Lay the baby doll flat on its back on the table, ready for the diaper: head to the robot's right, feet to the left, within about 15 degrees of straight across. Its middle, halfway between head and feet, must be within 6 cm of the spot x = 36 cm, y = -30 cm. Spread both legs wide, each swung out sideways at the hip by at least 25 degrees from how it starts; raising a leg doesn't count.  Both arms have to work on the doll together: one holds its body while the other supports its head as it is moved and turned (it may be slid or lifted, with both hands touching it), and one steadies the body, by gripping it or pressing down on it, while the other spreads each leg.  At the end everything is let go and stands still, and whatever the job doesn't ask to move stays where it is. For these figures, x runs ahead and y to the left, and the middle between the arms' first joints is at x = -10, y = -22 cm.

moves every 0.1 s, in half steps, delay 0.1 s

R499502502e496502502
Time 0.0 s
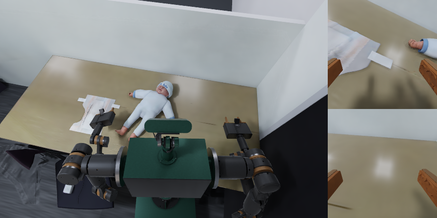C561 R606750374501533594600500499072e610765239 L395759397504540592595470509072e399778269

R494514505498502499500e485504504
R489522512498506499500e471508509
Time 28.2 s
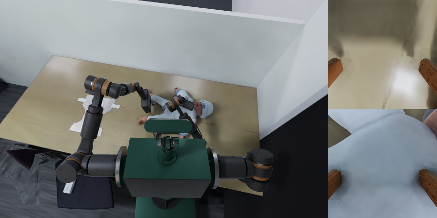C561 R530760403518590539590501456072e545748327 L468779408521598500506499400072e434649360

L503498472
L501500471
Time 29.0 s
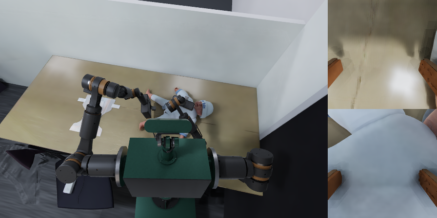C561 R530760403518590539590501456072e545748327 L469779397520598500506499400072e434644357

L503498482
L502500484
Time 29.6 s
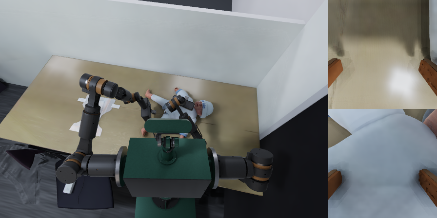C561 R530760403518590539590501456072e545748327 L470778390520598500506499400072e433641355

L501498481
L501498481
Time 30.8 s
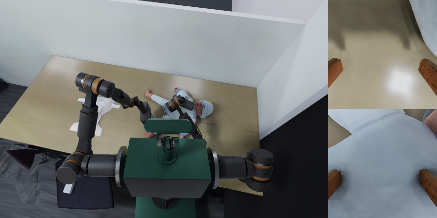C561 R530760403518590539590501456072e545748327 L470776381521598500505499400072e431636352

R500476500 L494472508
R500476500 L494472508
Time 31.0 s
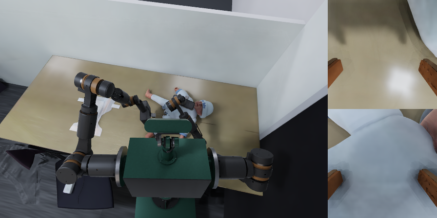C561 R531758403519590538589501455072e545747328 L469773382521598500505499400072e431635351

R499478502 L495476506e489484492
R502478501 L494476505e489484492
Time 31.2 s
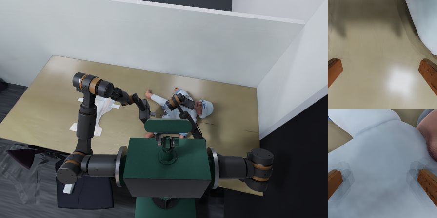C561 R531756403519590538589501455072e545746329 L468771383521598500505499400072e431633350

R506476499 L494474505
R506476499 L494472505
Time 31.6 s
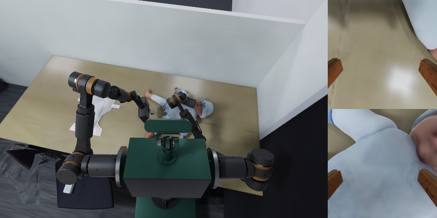C561 R532751403519591538589500455072e544744331 L467765384521598500505499400072e429629347

R503486500 L496482502
R506486499 L496482502
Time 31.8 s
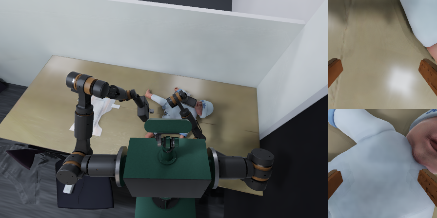C561 R532749403519590538589501455072e544743332 L467762384521598500505499400072e429627346

R511482498 L493476500
R512480497 L490472503
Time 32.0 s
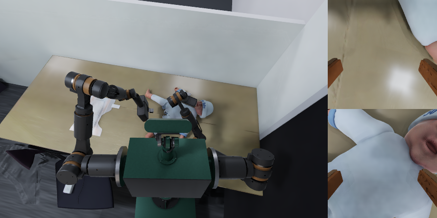C561 R533748402519591538589501455072e544742333 L466761384521598500505499400072e428626344

R512480497 L492472501
R512480497 L490472500
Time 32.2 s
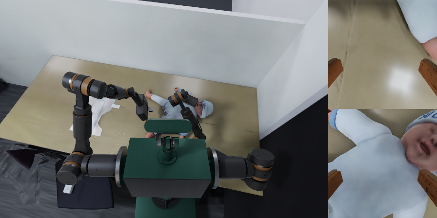C561 R534745402518591538589501455072e544742334 L465758384521598500505499400072e428624343

R508486499 L493480500
R503494500 L497492500
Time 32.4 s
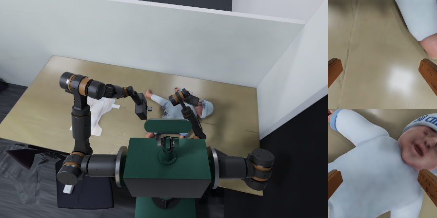C561 R535744401518591538589501455072e544741334 L464755384521598500505499400072e427623341

hold
hold
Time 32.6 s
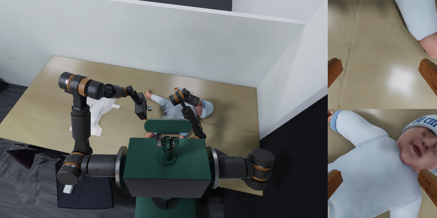C561 R535743401518591538589501455072e544741335 L464754384521598501505499400072e427622341

hold
hold
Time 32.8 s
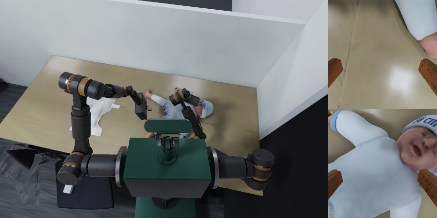C561 R535743401518591538589501455072e544741335 L464754384521598500505499400072e427622341

hold
hold
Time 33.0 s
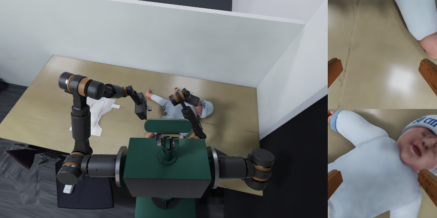C561 R535743401518591538589501455072e544741335 L464754384521598501505499400072e427622341

hold
hold
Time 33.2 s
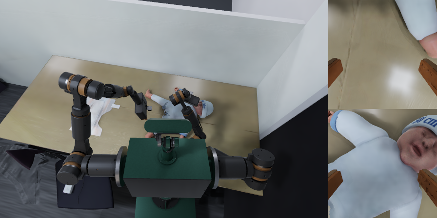C561 R535743401518591538589501455072e544741335 L464754384521598501505499400072e427622341

hold
hold
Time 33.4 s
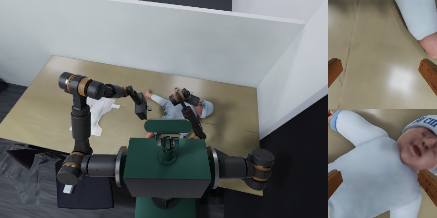C561 R535743401518591538589501455072e544741335 L464754384521598501505499400072e427622341

hold
hold
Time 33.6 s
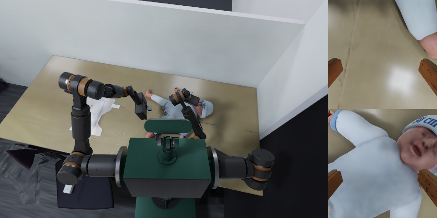C561 R535743401518591538589501455072e544741335 L464754384521598500505499400072e427622341

done
